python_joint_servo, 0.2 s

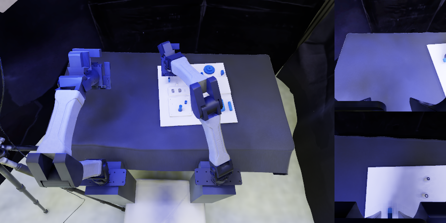R joints 25 133 113 -36 13 19, 516 -42 54, 59 3 -80, 3 -100 -1, 32. L joints 0 73 72 -41 0 1, 340 247 227, 74 0 -67, -2 -100 -2, 73. Camera -162 -27 917, 47 0 -88, -1 -100 0
right.servo_j([0.431, 2.330, 1.980, -0.620, 0.222, 0.331])
right.gripper.move(0.032)
left.servo_j([-0.006, 1.272, 1.260, -0.723, 0.001, 0.017])
left.gripper.move(0.073)

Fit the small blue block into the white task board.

right.servo_j([0.433, 2.367, 1.986, -0.630, 0.215, 0.315])
